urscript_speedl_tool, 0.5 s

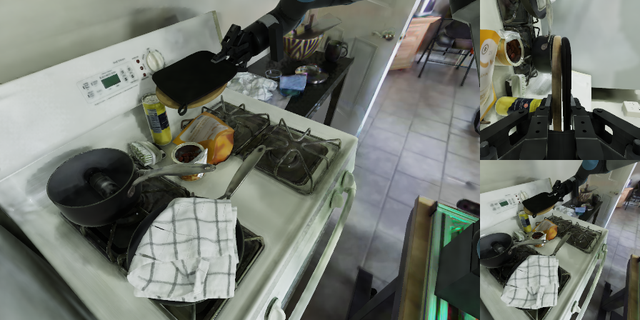R -50 280 639, -72 24 -66, -18 -97 -15, 17. Camera 510, 0 70 71, 100 -1 0

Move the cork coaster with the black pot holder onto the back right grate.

speedl(in_tool([-0.008, -0.018, -0.053, -0.02, -0.02, 0.00]), a=5)
rq_move(255)
